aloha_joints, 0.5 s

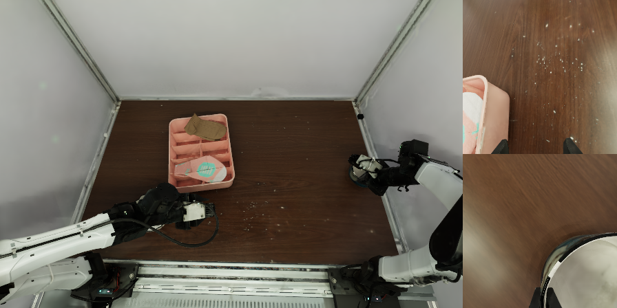R joints -21 96 57 -41 -21 -70, 317 -457 59, 28 27 -92, 77 -64 4, 6. L joints -54 76 38 -3 9 35, 191 84 126, 30 -70 -65, -94 -9 -34, 45. Camera 2 -19 820, 48 3 -88, 2 -100 -2
[-0.945, 1.327, 0.662, -0.054, 0.163, 0.610, 0.48, -0.361, 1.677, 0.995, -0.713, -0.370, -1.218, 0.06]

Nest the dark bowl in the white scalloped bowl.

[-1.027, 1.355, 0.589, 0.225, 0.004, 0.511, 0.49, -0.363, 1.609, 1.147, -0.931, -0.372, -1.225, 0.00]
